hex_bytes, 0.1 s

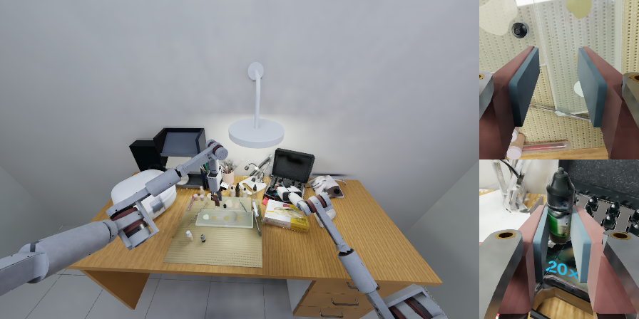R 211 610 644, -4 47 88, 100 -1 4, 15. L -110 627 546, 0 100 0, -21 0 -98, 28. Base. Camera 734, -1 57 82, 100 1 0

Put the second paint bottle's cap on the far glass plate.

82980A7B77F97F1800E25800800800800800800A26800800800
